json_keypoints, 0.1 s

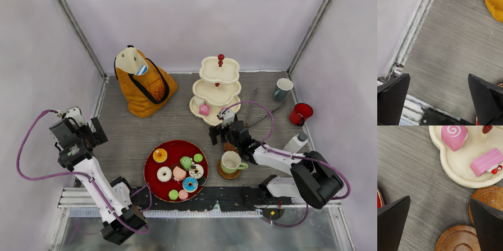R 291 -110 99, 78 45 -43, 50 -87 0, 86. L 179 417 245, 69 33 -64, 42 -91 -1, 86. Camera -185 -6 963, 50 4 -86, 1 -100 -4
{"right": {"points": [197.0, -163.6, 150.6, 264.4, -63.6, 99.0, 317.3, -155.5, 98.9]}, "left": {"points": [95.4, 377.9, 321.6, 201.1, 368.7, 244.3, 156.5, 465.2, 244.8]}}

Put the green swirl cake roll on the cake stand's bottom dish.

{"right": {"points": [163.3, -112.3, 164.5, 246.0, -30.9, 103.2, 278.1, -132.3, 104.0]}, "left": {"points": [95.3, 377.8, 321.4, 201.0, 368.6, 244.1, 156.3, 465.1, 244.7]}}
